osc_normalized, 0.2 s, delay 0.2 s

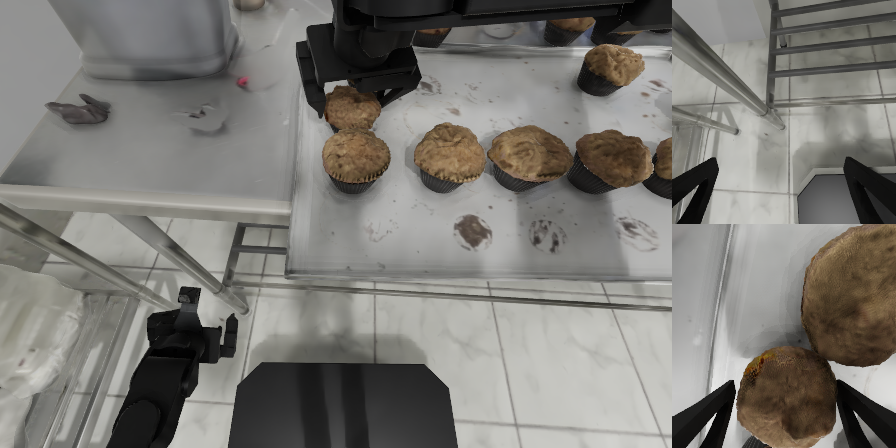R 546 8 41, 25 8 -97, 25 -97 -1, 78. L 350 278 -299, 67 10 -73, -3 -99 -16, 99. Base. Camera 220 24 298, 50 0 -87, 1 -100 0

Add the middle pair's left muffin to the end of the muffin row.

[0.002, -0.005, -0.007, -0.007, -0.002, 0.000, -0.56, 0.000, 0.000, 0.000, 0.000, 0.000, 0.000, -0.98, 0.000, 0.000, 0.000]
